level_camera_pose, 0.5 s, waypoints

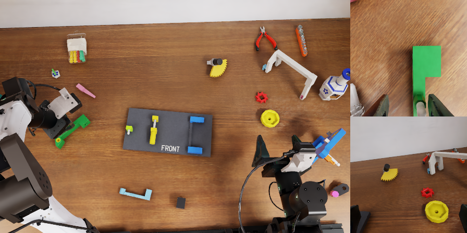R 272 729 219, -7 17 98, 99 13 4, 94. L -331 860 316, 25 94 25, 69 1 -73, 38. Camera 906, 1 93 36, 100 -1 0
R568682305493517598599513504094 L417715329525594525569501427038

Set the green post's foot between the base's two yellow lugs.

L420721328526594523569498428037
